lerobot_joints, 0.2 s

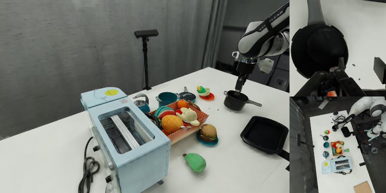R joints -24 39 -1 -101 2 140 -41, 598 -282 143, -1 0 -100, -27 96 0, 49. Camera 287 555 571, 70 -50 -51, -59 -81 -2
{"j1.pos": -24.2, "j2.pos": 38.6, "j3.pos": -1.1, "j4.pos": -100.6, "j5.pos": 1.7, "j6.pos": 139.7, "j7.pos": -41.4, "grip.pos": 56}

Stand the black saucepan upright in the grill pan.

{"j1.pos": -24.9, "j2.pos": 44.3, "j3.pos": -1.1, "j4.pos": -96.3, "j5.pos": 1.8, "j6.pos": 141.1, "j7.pos": -42.1, "grip.pos": 55}
